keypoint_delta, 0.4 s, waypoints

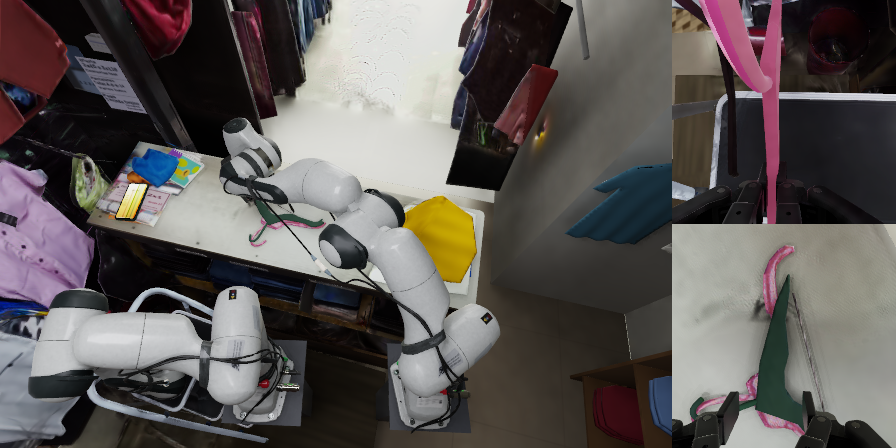R -282 1078 728, 1 100 0, 74 -1 67, 56. L -688 1391 219, -29 95 7, 29 2 96, 9. Camera 1184, -1 87 50, 100 1 0

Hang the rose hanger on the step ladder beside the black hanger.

R500500500497500497504500503 L487503511497498498501500515
